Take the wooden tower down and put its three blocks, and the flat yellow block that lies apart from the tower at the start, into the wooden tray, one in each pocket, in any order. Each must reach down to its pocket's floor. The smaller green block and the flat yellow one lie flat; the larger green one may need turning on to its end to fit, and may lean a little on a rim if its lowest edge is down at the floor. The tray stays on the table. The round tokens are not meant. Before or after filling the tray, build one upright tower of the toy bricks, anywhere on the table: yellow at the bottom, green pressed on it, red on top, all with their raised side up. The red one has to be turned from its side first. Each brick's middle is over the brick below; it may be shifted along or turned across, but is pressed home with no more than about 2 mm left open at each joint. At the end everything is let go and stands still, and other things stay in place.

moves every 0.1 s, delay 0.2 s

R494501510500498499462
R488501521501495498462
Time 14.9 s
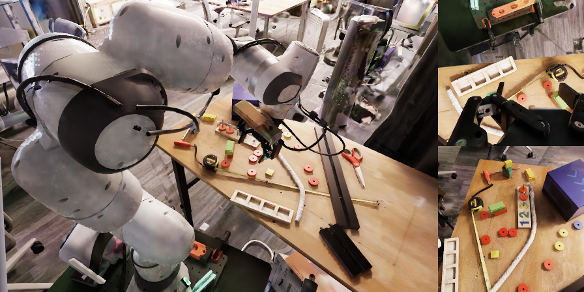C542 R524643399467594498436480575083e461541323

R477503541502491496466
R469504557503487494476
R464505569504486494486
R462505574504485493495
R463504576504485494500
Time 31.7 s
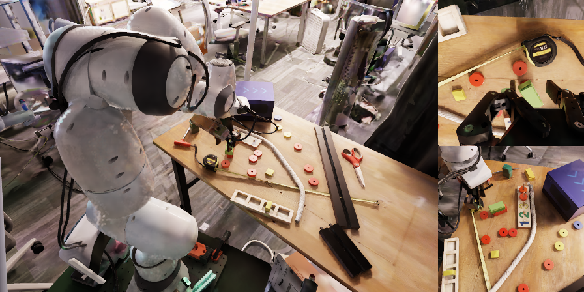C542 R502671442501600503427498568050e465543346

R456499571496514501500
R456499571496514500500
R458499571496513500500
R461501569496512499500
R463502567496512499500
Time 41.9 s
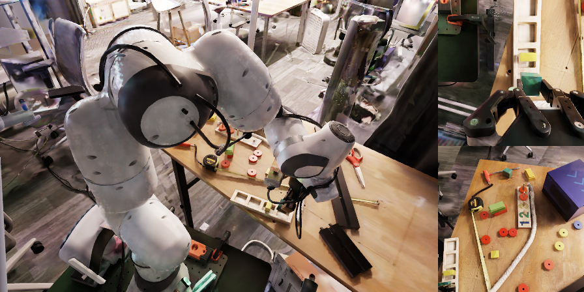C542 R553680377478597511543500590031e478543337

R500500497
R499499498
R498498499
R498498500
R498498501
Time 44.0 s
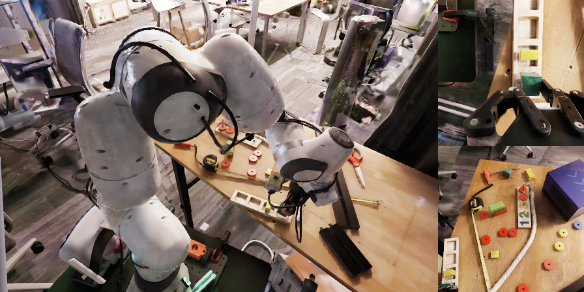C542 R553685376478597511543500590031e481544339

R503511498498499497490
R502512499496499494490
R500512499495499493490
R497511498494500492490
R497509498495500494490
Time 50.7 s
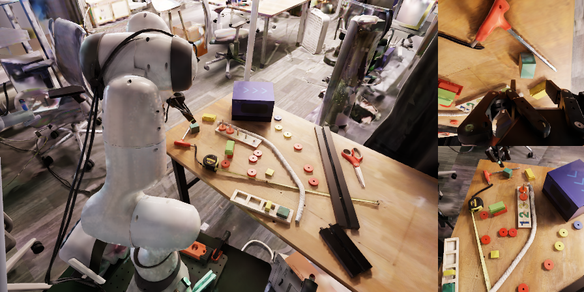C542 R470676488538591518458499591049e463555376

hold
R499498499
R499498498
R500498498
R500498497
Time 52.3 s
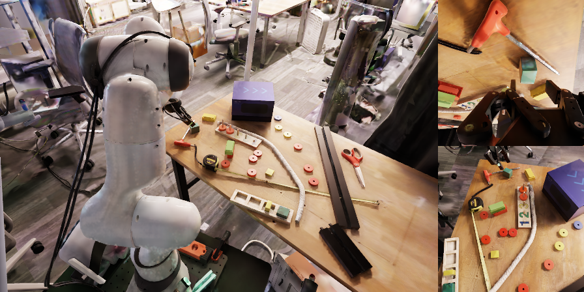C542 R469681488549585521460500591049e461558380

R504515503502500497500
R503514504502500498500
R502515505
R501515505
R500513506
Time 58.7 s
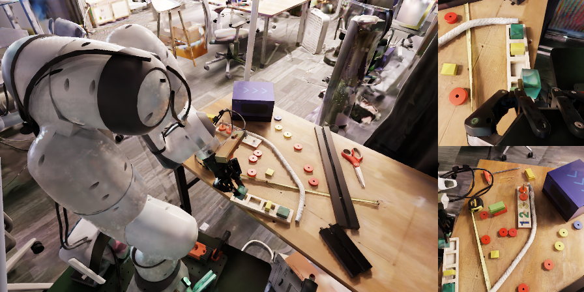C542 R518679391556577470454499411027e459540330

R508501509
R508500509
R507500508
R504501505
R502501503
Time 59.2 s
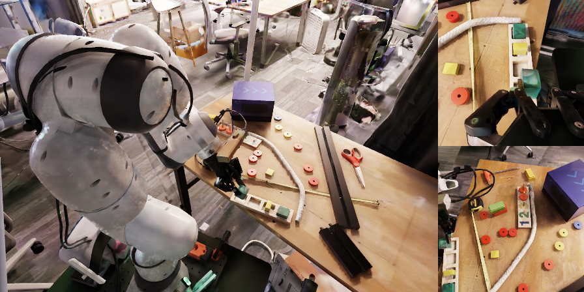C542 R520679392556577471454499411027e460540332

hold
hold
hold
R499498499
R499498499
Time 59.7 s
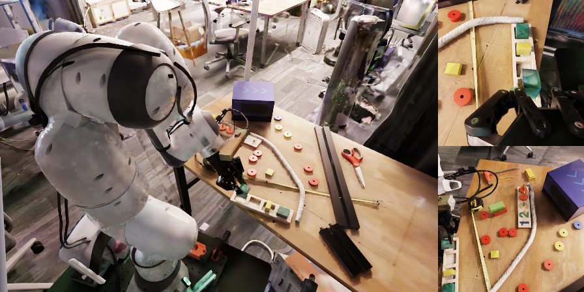C542 R521679393556578470454499411027e461541334

R499498499
R499498499
R499498499
R499498499
R499498499
R498503499499499501490
R496508499498498502490
R496511499
R496514499
R497516498
R498517498
R500515497
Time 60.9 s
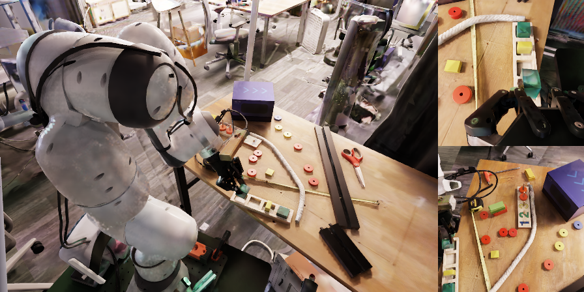C542 R520680393555578471456497410027e461541335

R502513497
R503510497
R503509498
R502509498
R501510499
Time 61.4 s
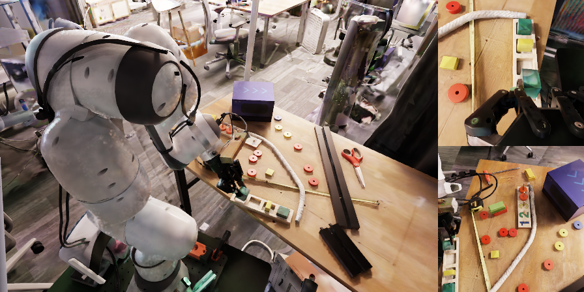C542 R521682393555578470457496410027e462541337

R499511499499502497490
R498511500498502494490
R497511500497502491490
R496510501496502490490
R496507502496502491490
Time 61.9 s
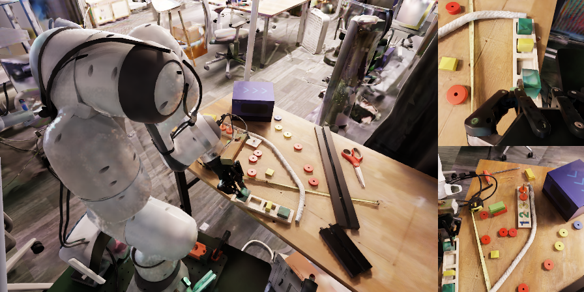C542 R521684392557576470457497410027e463541339

R498504503497502493490
R500502504498502495490
R501501503498502496490
R501501502498502496490
R500502502498502497490
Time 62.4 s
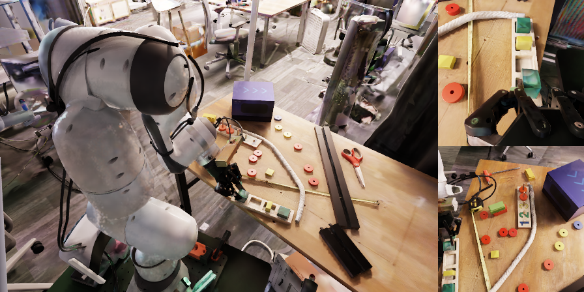C542 R520685392561573468457497410027e464542343

R499502502
R499502501
hold
hold
hold
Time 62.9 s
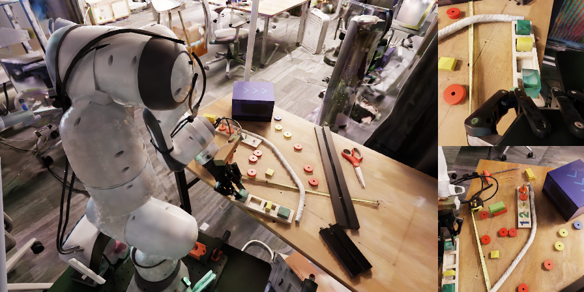C542 R520686393563570466455496411027e465542346

hold
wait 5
R499500499501500501522
R499500499501500501522
R499500499501500501522
R499500499501500501513
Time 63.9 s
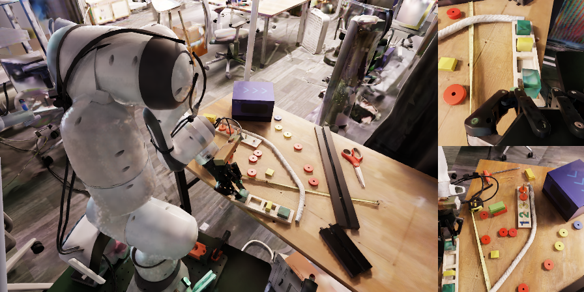C542 R520686393563570466455496411036e465542346

hold
hold
hold
hold
R501499499
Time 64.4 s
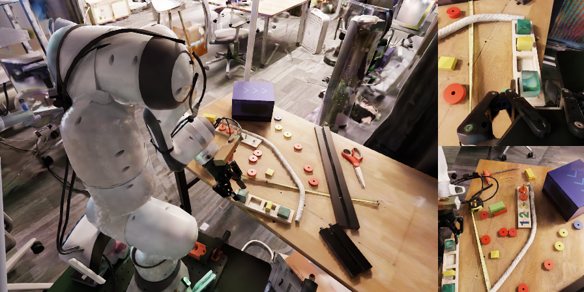C542 R520686393562571466455496411049e465542346

R501499499
hold
hold
R503487502501500503500
R505474504503500506500
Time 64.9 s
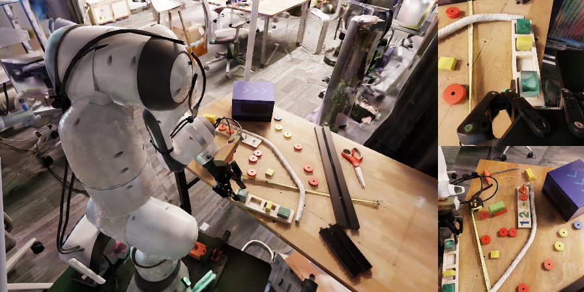C542 R520686393562571467455497411049e464542343

R522470522509501516500
R539470540515502525500
R555480554519503531500
R565490562520503534500
R567503564519502534500
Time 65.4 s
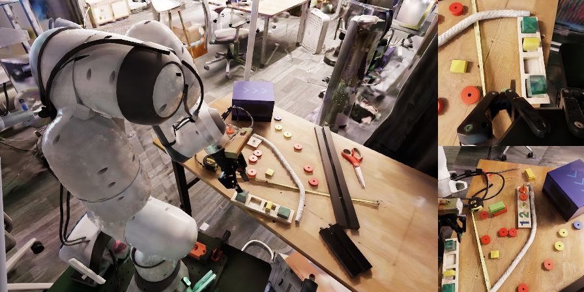C542 R526678401543587476452499412049e465541338

R564514565517501533500
R551526556512500526500
R540535547507499519500
R523534533502498511500
R509528522499497507500
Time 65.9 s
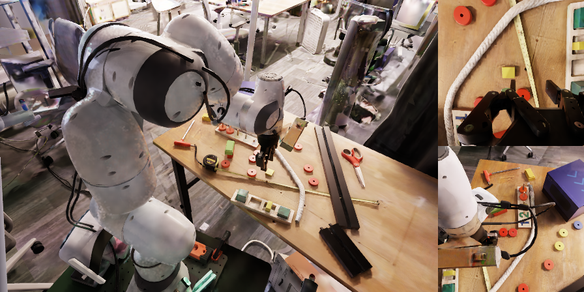C542 R547675419506600501447504415049e474543344

R501520515497497504500
R497513511497497503500
R496510510498497503500
R495510509498497503500
R495510507497498503500
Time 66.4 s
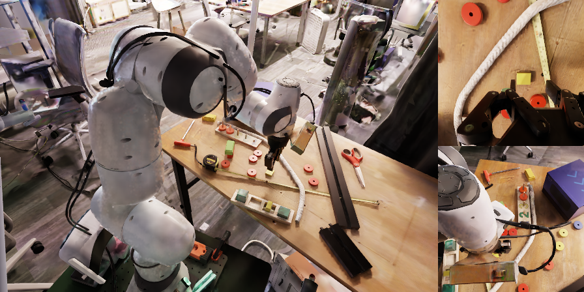C542 R551680422502600502447503415049e480547353

R496509504497499502500
R498505502
hold
R500498499
R500497498
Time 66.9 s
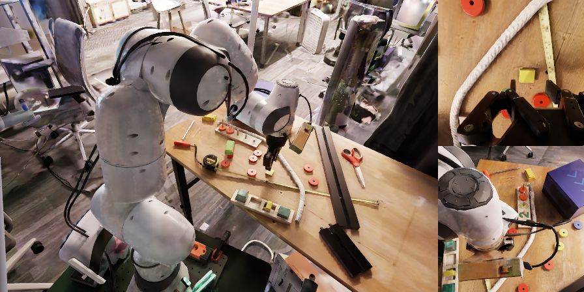C542 R549683425500600499449499414049e481548355

R500497498
R499498497
R499498497
R499498497
R499498497
R499498497
R499498498
R499498498
R498499498
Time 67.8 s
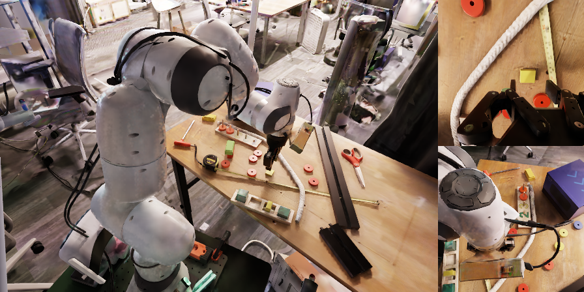C542 R550682425500600499449499414049e482548356

R498499497
R498500497
R499500498
hold
hold
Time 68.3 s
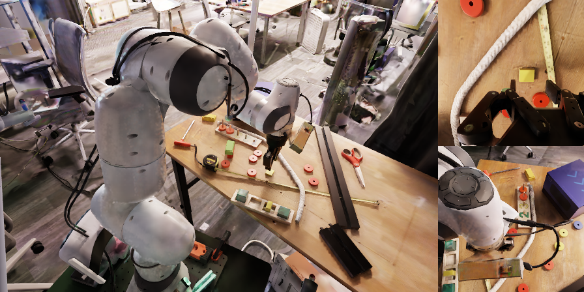C542 R549682424500600499448499414049e481548355

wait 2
R501508500
R500515501
R501516501
R502519503
R504521505
R505522506
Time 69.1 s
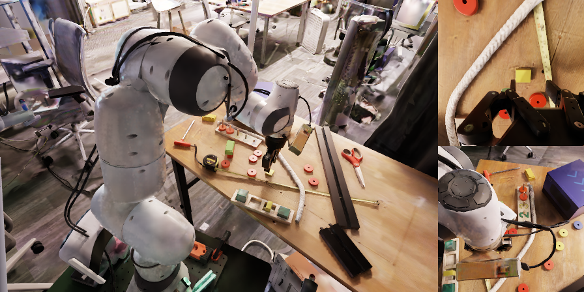C542 R548684423499600498448498414049e481548355

R505520507
R504519508
R504518508
R504518508
R504519509
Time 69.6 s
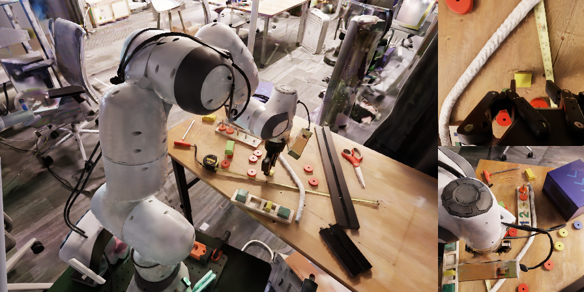C542 R548688422499600498448498414049e483549358

R503516509
R503513509
R503510509
R503508510
R503508510
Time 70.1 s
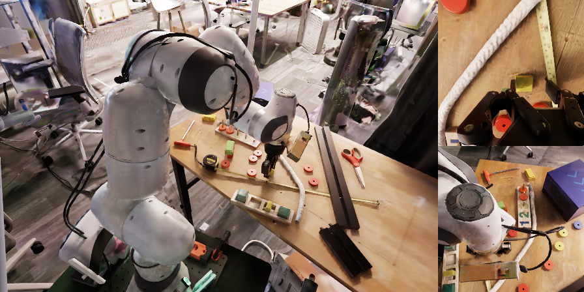C542 R548691422500600497448497414049e484550359

R502508508
R501506506
R502503504
R503500503
R503498502
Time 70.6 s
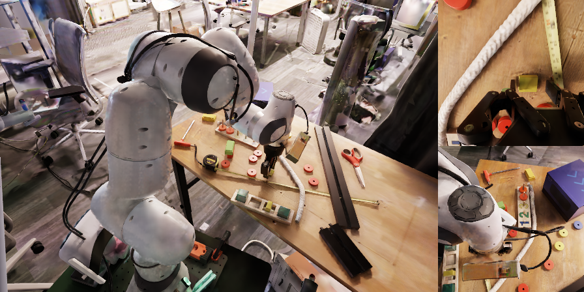C542 R548693424500600499448499414049e485551360

R502498501
hold
hold
hold
hold
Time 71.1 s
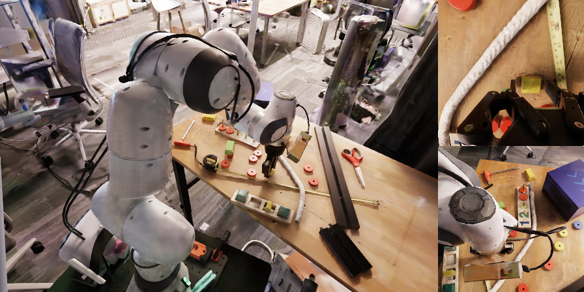C542 R549693425501600500449500414049e485551361

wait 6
R499500499500501501460
R499500499500501501460
R500499499500500500460
R500499500500500500465
R500499500500500500472
R500499500500500500472
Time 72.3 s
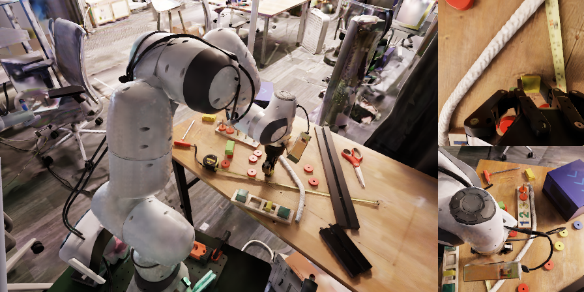C542 R549693424500600499448499414029e485551361

R500499500500500500472
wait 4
R499486498
R498473495500499500490
R488465474500497500490
R478460453500496499490
R467467430500494498490
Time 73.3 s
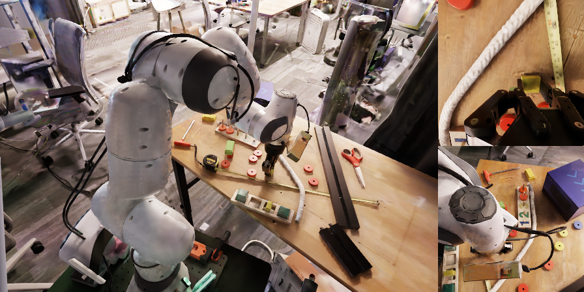C542 R548689424499600499449499414029e483549357

R458475415500494498490
R453485411501494498490
R452491413502494498490
R462502434502494497490
R472511454503495497490
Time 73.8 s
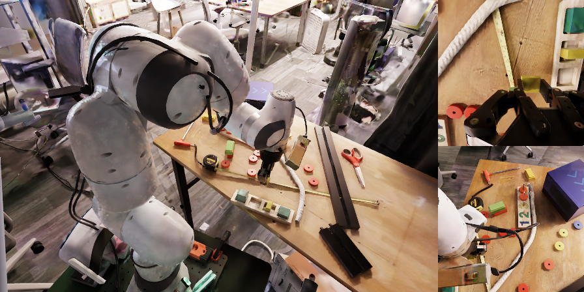C542 R538682399498600497453496412029e473543341

R483511476503497496490
R492509489503498496490
R498505495502498496490
R501502497502498497490
R501500498502499497490
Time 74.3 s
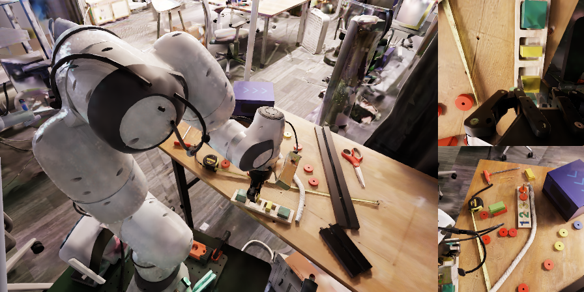C542 R530684389498600498456497410029e467541330

R501500498502499497490
R500500498502499497490
R499500498
R498499499
R498499501
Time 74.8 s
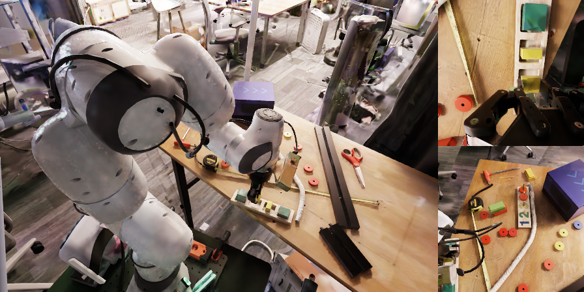C542 R531685388501600499457499410029e466541330

R498499502
R499500502
hold
hold
hold
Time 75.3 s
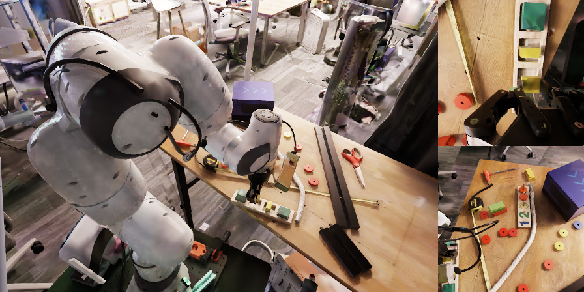C542 R531684388501600500458501409029e466541328

hold
R501505501
R501508501
R502511500
R502511500
R502513500
R501514501
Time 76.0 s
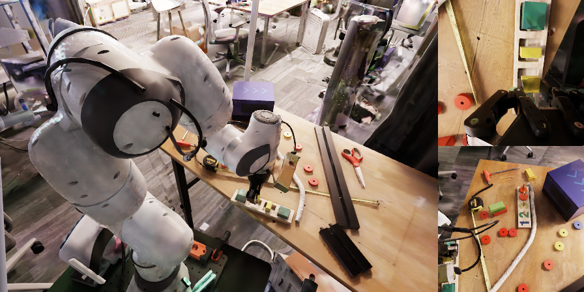C542 R531685388501600500457501410029e466541329

R501513501
R501512501
R501510501
R501507501
R501506502
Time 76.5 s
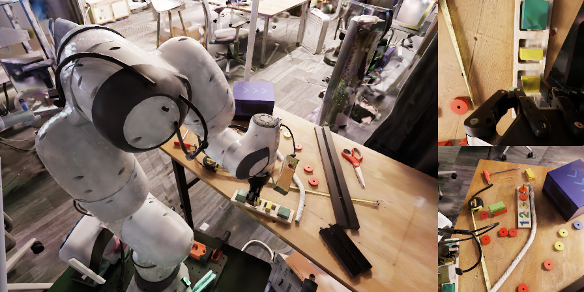C542 R531688388502600500457501409029e468541331

R501505502
R501504502
R501504502
R501503502
R502502502
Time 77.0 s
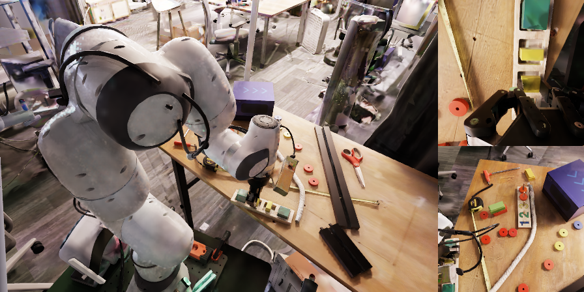C542 R531689387501600500457500410029e469541332

R502500502
R503499502
R502499501
hold
hold
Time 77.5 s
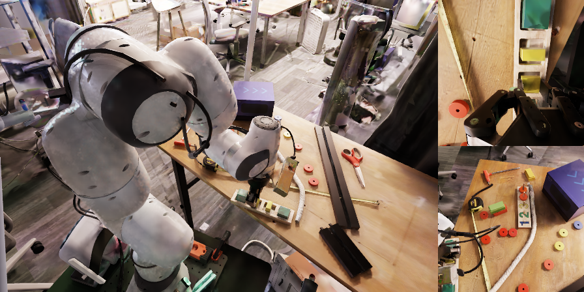C542 R531690388501600500457501410029e469541333

hold
hold
R499499499500500500540
R499499499500500500540
R499499499500500500540
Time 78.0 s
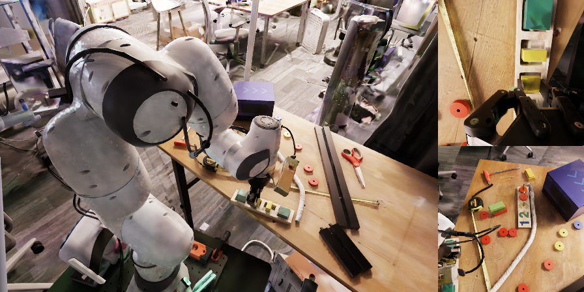C542 R531690388501600500457500410029e470541334

R499499499500500500540
R499499499500500500534
R499499499500500500525
R499499499500500500516
R499499499500500500507
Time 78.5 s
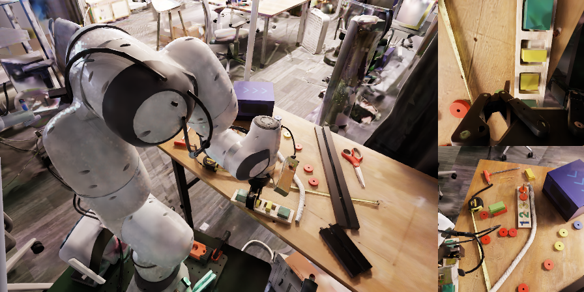C542 R531690388501600500457500410074e470541334

hold
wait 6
R498486502
R498474504500499500500
R491464525500496500500
R486458547500494500500
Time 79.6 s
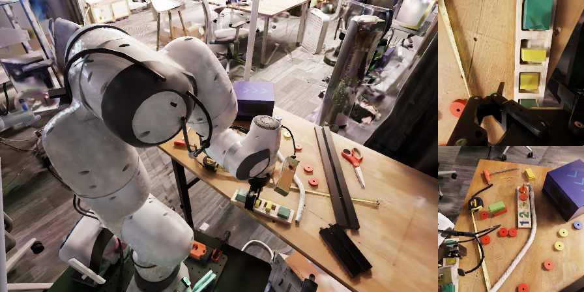C542 R531688388500600500457500410082e468541332

R479464567499492499500
R474473579499492500500
R472483585499493501500
R473490586498493501500
R476495587498493502500
